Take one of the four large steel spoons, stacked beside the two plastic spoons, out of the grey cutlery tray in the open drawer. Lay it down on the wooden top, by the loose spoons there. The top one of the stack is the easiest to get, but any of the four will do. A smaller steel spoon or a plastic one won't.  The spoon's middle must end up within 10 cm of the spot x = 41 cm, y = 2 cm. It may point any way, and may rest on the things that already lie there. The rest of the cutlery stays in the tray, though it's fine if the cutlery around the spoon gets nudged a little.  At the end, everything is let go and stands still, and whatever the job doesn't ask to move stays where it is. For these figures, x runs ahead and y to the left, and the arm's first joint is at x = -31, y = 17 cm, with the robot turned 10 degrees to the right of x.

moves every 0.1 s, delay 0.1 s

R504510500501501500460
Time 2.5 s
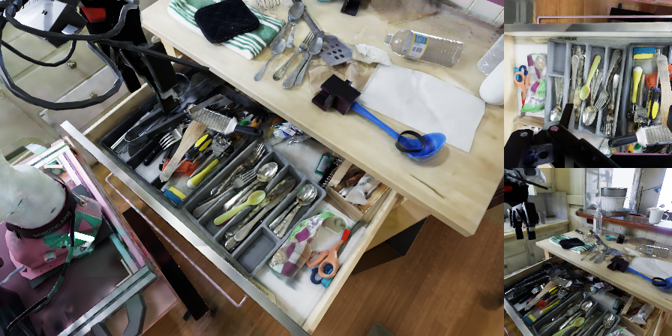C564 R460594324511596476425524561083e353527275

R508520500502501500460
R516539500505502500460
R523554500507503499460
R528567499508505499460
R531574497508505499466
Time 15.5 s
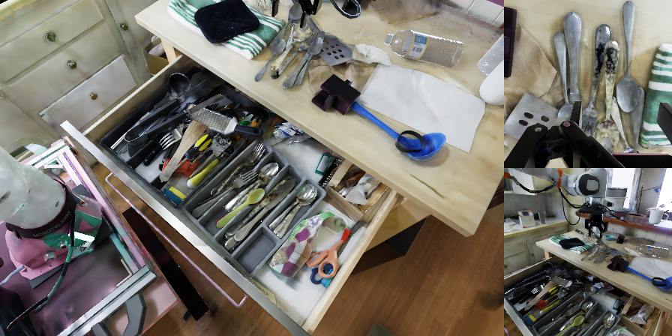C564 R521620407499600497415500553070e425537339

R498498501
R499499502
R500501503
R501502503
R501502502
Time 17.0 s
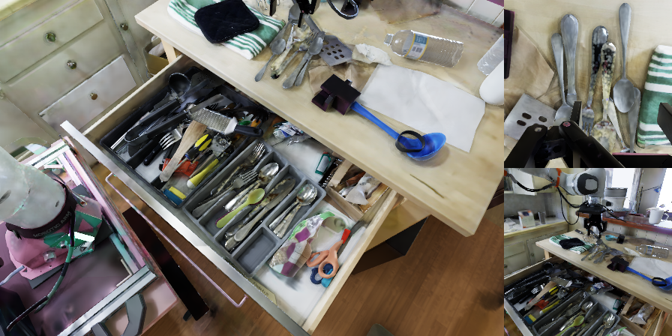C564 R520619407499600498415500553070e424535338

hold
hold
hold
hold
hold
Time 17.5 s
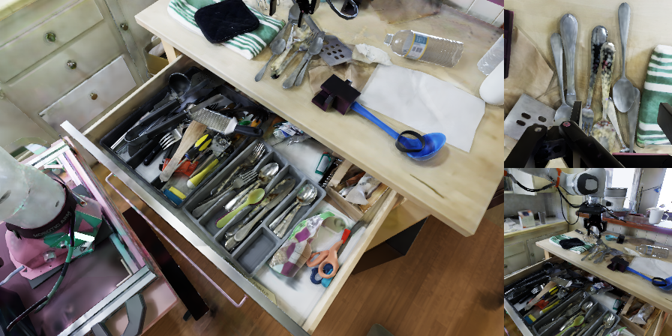C564 R520619407499600499415500553070e424535338

done
